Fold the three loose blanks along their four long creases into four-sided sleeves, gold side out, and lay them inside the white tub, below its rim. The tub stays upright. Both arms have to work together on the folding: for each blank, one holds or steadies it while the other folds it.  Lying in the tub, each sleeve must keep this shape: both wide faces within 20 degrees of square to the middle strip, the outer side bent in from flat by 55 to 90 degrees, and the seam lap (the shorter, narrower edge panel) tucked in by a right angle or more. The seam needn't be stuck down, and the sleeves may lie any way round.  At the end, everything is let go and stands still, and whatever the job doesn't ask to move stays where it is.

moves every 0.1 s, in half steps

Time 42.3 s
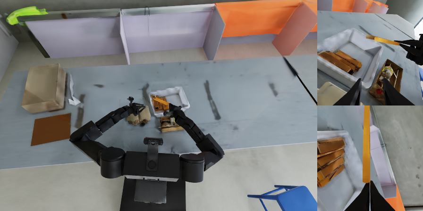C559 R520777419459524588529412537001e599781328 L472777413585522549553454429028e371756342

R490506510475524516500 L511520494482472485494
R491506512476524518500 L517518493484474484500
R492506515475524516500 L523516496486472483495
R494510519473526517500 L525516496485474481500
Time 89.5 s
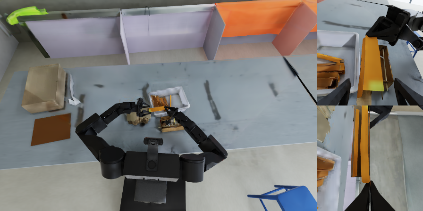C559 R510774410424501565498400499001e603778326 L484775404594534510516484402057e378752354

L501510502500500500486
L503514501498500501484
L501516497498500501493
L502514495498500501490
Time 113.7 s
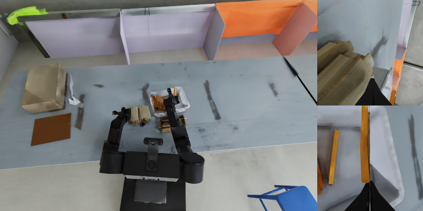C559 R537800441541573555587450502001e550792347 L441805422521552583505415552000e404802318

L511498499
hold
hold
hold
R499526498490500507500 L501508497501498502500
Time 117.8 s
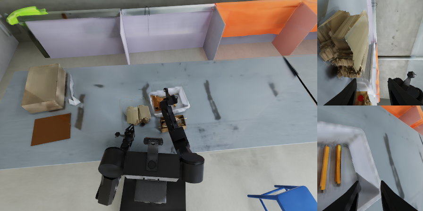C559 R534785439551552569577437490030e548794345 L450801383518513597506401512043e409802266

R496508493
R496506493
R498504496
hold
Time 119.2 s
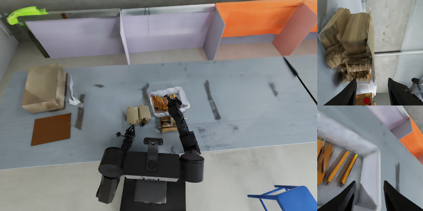C559 R532783434508548587571435529039e569796335 L450810387524499597504400498043e409803269

R529488486505464493505 L502490529503500501487
R531486490506466494500 L501496522501500502487
R526488488504466495505 L500496513500500500473
R526492488503466494500 L500494509502500499481
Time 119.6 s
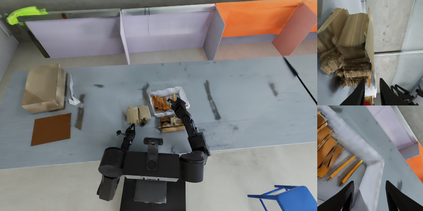C559 R533782431484545588559433545045e583791331 L450810390524499597505400498014e409804272

R526488490505464493505 L500494504502500499480
R528484494505464493500 L500494504502500499492
R529482495505466493505 L500494504
R528478501505466493500 L500494504
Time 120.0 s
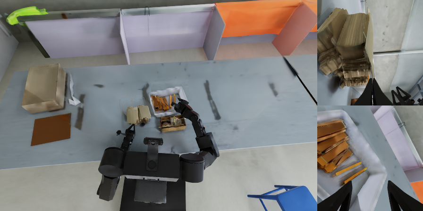C559 R534780427460542581542430557050e595784329 L450809390524499597505400498000e409804272

R528486501503466494505 L500476504506506506500
R528492501502466492500 L502456504510512510500
R527494499502466492505 L503442505514520517500
R528492501502466492500 L502432508520522521500
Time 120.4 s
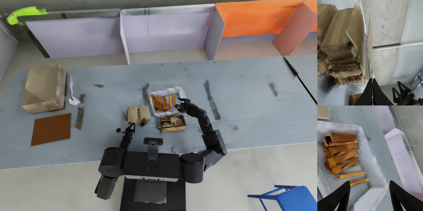C559 R535778424438541567523427565056e604774330 L451804391532497595511401493000e404802275

R529494503504468491505 L508434514522524524500
R529494503509470491500 L516442512522526524500
R519496501516474491506 L517442514523528526500
R513500500521478493500 L515446515523528526500
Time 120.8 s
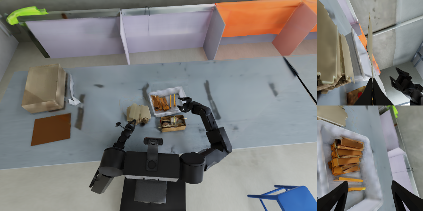C559 R535777422425536555505421560062e609767331 L455795393550491586524406476000e395799283

R502500495528480496506 L515446515523528526500
R499500494529482495500 L515450515522528527500
R496504489529482495506 L515454515522528527500
R494514485529480495500 L513458516523528526500
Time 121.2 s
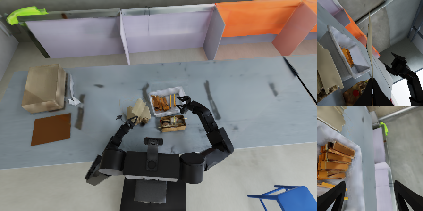C559 R533774421417523550498408539069e610766331 L460785395569488572531416456000e388795295

R490516482528478496505 L515474519522526527500
R495516487528480496500 L514488522520524528500
R498516492528482496506 L515494524519526526500
R496520493526482497505 L513498525518526529500e475466571
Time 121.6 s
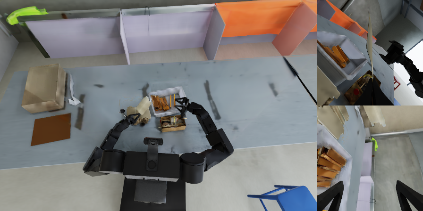C559 R530773418409512539493401514075e609767330 L465781398583491555534429438000e384791307

R492520493526482497506 L511500528518524529500
R487518493527482499500 L511500524520524528500
R486518492527480499506 L512500526519524526500
R487520493526480497500 L513502525517524527500
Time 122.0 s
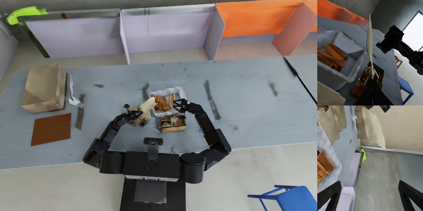C559 R526772414403504526493401489081e607769332 L470780402593500537531445422000e383786321

R489518497526482497506 L511500528520524528500
R487516498527482499500 L511498528519524526500
R488512500529482498505 L510500531519522526500
R487510500529482498500 L513500527519522526500
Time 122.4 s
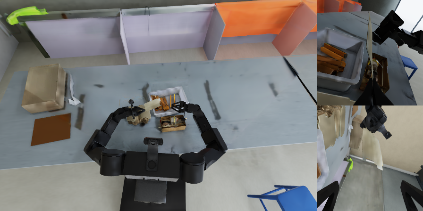C559 R523774411401500512496405469087e603772334 L474779405597512522525461411000e383781333

R483508502527482499500 L516498525517522523500
R482502510524486498500 L519496522515520519500
R485500515519490497500 L515498519510516515500
R489500513514492497500 L508500514508512511500
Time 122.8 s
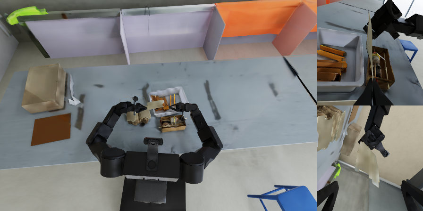C559 R519774409400498499502413451088e597775339 L477778409597525509515475404000e387775345

R491500512512494498500 L507502512507510510500
R488500511512492498500 L508502511507510510500
R485500510514492497500 L510498510507510510500
R486498512514494497500e489478531 L508498511507510510500
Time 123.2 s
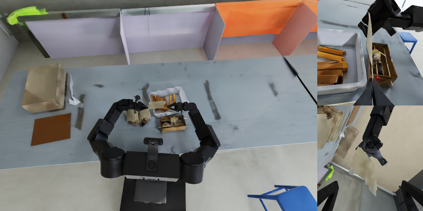C559 R516775409400499492506418443088e594775342 L479778410595531503509481402000e389772350

R492498511508496498500e500474525 L504500507506506506500
R503500514 L501500506
R510498515
R509496513
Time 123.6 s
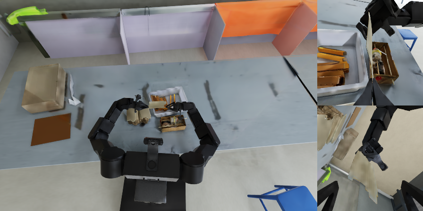C559 R514775409400500490506419441088e593773345 L480778411595532502508483402000e390771352

R508494511
R508494511
R507496510
R507500505
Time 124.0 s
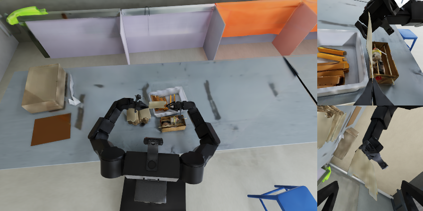C559 R515775410400500490506419441088e593772345 L480778411595532502508483402000e390771352

R505502502
R505500502
hold
hold
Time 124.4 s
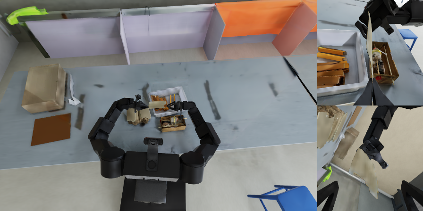C559 R515775410400500491505419441088e593772345 L480778411595532502508483402000e390771352

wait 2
R483496498499502498500
R468494495
R453492485
R447488483502498499500
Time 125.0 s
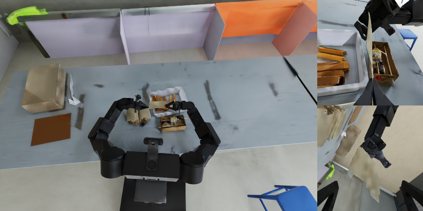C559 R512774411400501495502418443088e593772345 L480778411595532502508483402000e390771352

R461488483
R472486479503494501500
R481488483488496500500
R487488484474496498500
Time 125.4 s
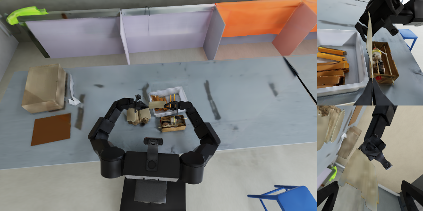C559 R508773410400502495501416446088e593772345 L480778411595532502508483402000e390771352

R490482482468496499500
R496482489467496498500
R493478492467496498500
R491476496468496499500
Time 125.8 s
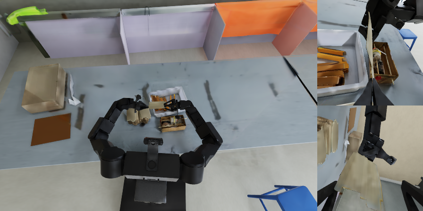C559 R508771410400501494500403475089e596769345 L480778411595532501507483402000e390771352

R491478496472496499500
R490482499477498499500
R490494503472498499500
R492504507467496498500
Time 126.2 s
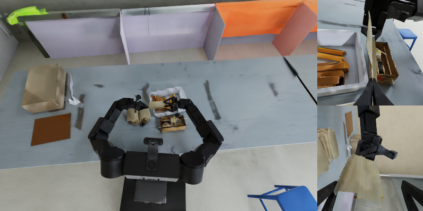C559 R508770411400501494500400497089e597766347 L480778411595532501507483402000e390771352

R493514513464498497500
R493516517462500498500
R492516515462500498500
R486512512462498498500
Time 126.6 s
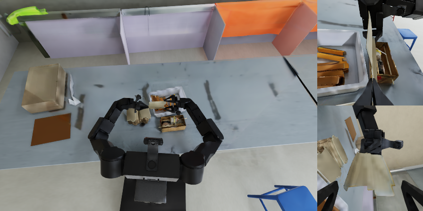C559 R509773414400501494497403525089e596764349 L480778411595532501507483402000e390771352

R485506510461498499500
R485504510461498499500
R489506508470498498500
R489508506477498499500
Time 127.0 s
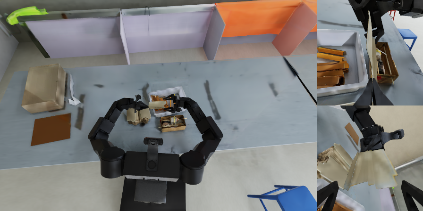C559 R509774416400501493495413549089e595762352 L480778411595532501507483402000e390771352

R490510503477500499492
R490510503477500499492
R488514495501498502480
R486520492524498503486
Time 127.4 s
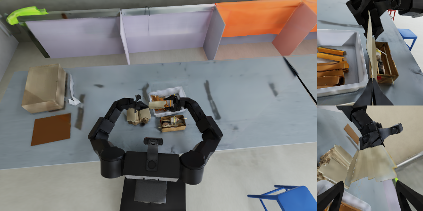C559 R509775417400501495497415553068e595762352 L480778411595532501507483402000e390771352

R485526481532496501482
R485528472533496502491
R485526469533494502495
R486522471533494502500
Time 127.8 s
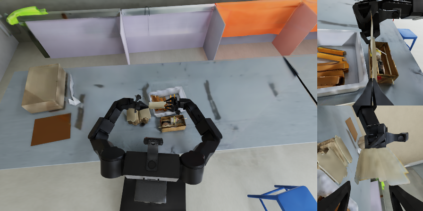C559 R509777416400501495497405532054e594765350 L480778411595532501507483402000e390771352

R490520478536496503500
R490520478536496503500
R488504477533498502490
R489484479534498504490
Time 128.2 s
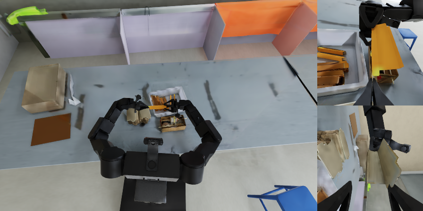C559 R508778413400502494498400502047e594767348 L480778411595533501507483402000e390771352

R487480480523496504486
R492494486505498502492
R495504491
R495504491
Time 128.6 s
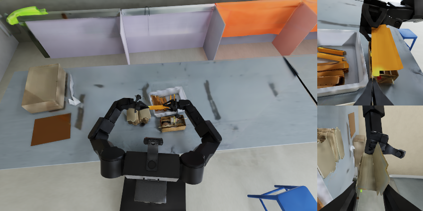C559 R507776412400501493499400496035e594768348 L480778411595532501507483402000e390771352

R497504490
R497504490
R496504493500498500490
R498504496500500500490
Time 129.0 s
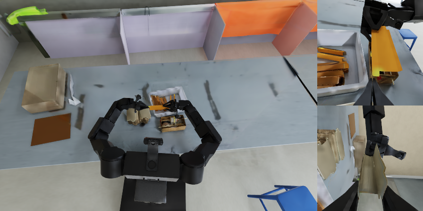C559 R507777411400501493499400496028e595768347 L480778411595532501507483402000e390771352

R499502498500500500494
hold
hold
hold
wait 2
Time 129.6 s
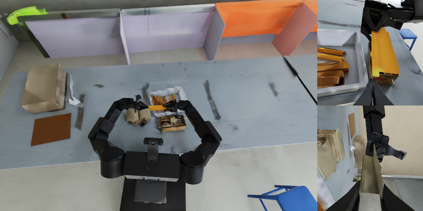C559 R507777411400501493499400496026e595769347 L480778411595532501507483402000e390771352

R498500501501500502521
R498500501501500502521
R498502501500500500513
hold
